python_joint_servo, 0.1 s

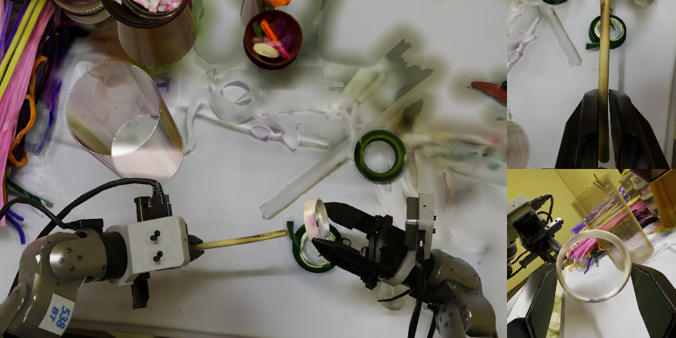R joints -6 -30 10 11 58 10 70, 221 -82 128, 37 91 18, 76 -19 -62, 51. L joints -14 53 -8 -43 -16 52 -58, 193 66 124, 12 -74 -66, -99 -17 2, 7. Camera 166 15 864, 16 -2 -99, 2 -100 2
right.servo_j([-0.097, -0.530, 0.175, 0.191, 1.018, 0.172, 1.223])
right.gripper.move(0.051)
left.servo_j([-0.248, 0.924, -0.137, -0.751, -0.286, 0.902, -1.020])
left.gripper.move(0.007)

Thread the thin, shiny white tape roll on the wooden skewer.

right.servo_j([-0.106, -0.505, 0.203, 0.173, 1.074, 0.199, 1.230])
right.gripper.move(0.011)
left.gripper.move(0.000)
